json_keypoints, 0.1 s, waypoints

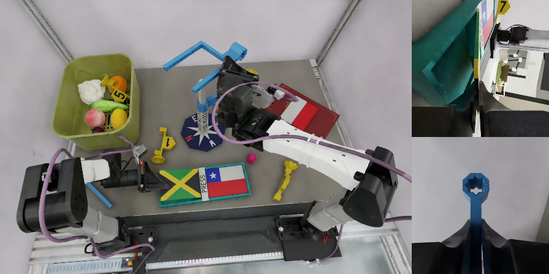R 420 -64 368, 94 -33 -6, -3 7 -100, 14. L 167 166 67, 10 -96 -27, -5 -28 96, 4. Camera -33 32 816, 45 -3 -89, -7 -100 -1
{"right": {"points": [307.1, -24.6, 374.8, 420.8, -65.3, 385.0, 419.6, -62.8, 351.2]}, "left": {"points": [155.6, 281.2, 99.7, 166.4, 163.0, 78.5, 167.6, 169.6, 55.6]}}

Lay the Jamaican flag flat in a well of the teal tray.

{"right": {"points": [306.8, -26.8, 374.4, 420.7, -65.5, 377.8, 420.0, -64.2, 357.9]}, "left": {"points": [147.7, 284.1, 102.4, 158.9, 166.9, 77.3, 159.7, 172.7, 58.2]}}
